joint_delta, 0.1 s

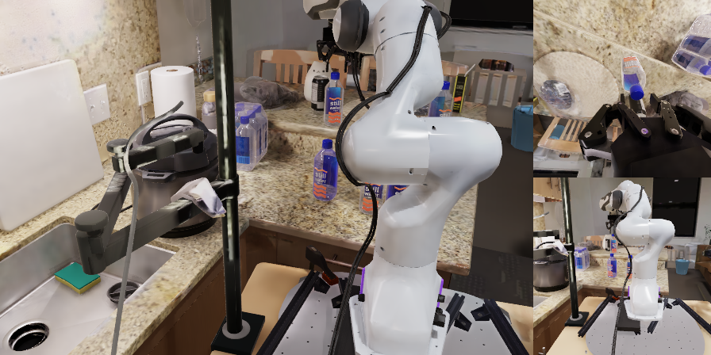R joints 14 46 5 -53 -5 117 9, 810 245 466, 31 5 -95, -20 98 -1, 55. Camera -768 47 823, 87 24 -43, 27 -96 0

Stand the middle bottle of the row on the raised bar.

R482363506294512559495499
